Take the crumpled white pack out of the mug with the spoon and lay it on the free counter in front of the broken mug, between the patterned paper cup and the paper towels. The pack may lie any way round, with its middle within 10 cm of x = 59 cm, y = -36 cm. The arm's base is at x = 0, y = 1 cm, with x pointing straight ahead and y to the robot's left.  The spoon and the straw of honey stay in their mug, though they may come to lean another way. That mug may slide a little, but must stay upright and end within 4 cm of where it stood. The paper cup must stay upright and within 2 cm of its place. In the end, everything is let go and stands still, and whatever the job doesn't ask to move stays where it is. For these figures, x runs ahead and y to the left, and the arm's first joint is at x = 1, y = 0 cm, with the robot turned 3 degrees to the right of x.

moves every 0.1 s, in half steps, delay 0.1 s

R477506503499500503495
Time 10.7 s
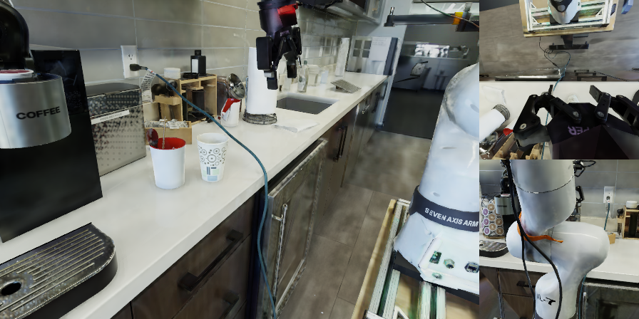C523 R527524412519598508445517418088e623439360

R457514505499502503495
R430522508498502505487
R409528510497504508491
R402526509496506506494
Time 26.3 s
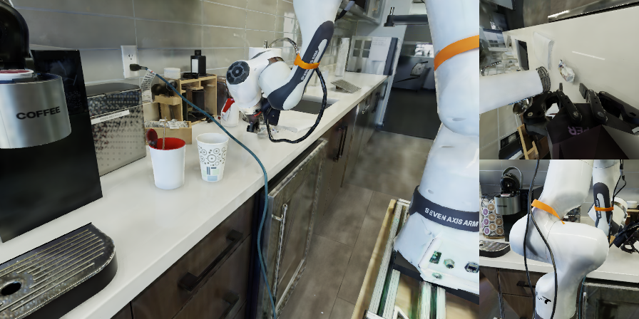C523 R524575516526562574478579442050e572454411

R572386422498504494522
R601378414498504494531
R589406428497502493524
R599404426497502493516
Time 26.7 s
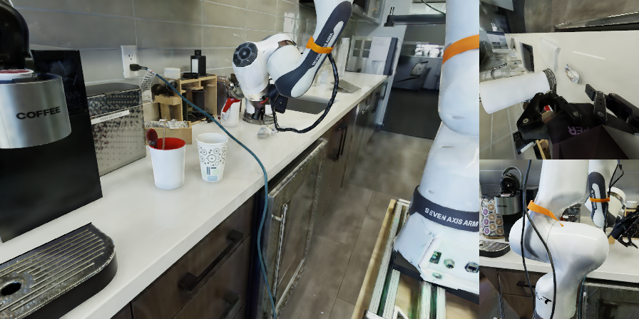C523 R529561510525561575477579443077e580447402

R580434443495502493507
R560456457495504493500
R540476472496504495500
R529488481495502493500
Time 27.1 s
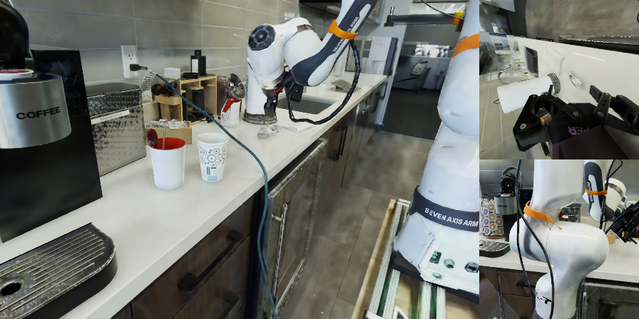C523 R537552504525561575477579443088e590441394

R522494486497502493500
R520494490497502493500
R516490491498502494500
R510490494
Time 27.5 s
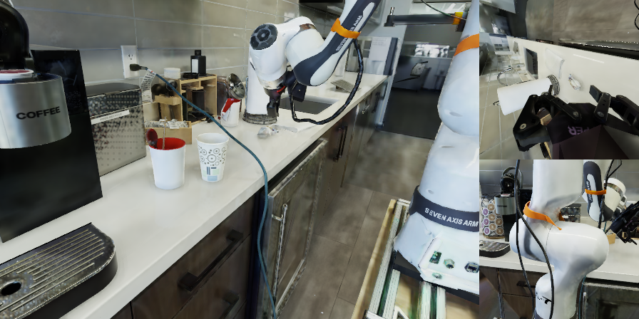C523 R539552502527562574478579442088e591440392

R505492496
R501494497
hold
hold
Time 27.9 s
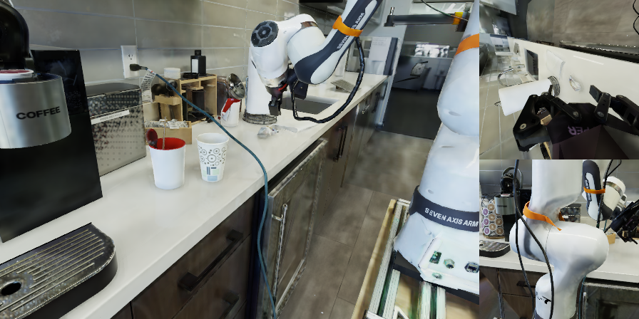C523 R540551501528562574479579442088e592440391

hold
hold
hold
hold
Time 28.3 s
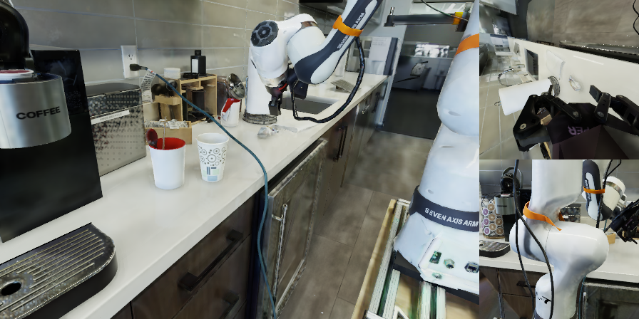C523 R540551501528562574479579442088e592440391

hold
hold
hold
hold
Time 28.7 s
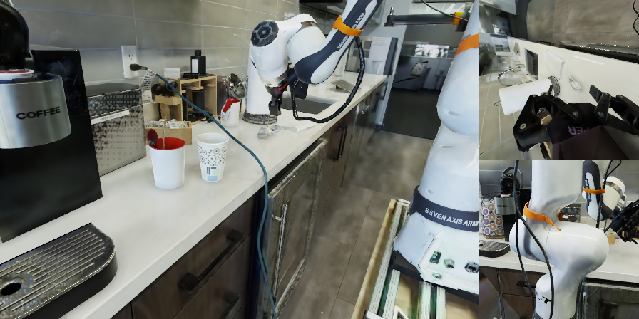C523 R540551501528562574479579442088e592440391

hold
hold
hold
hold
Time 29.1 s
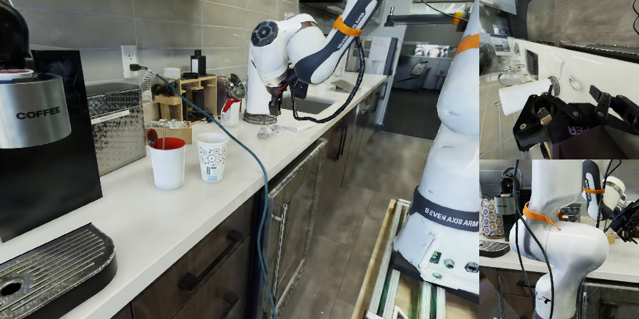C523 R540551501528562574479579442088e592440391

hold
hold
hold
hold
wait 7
done
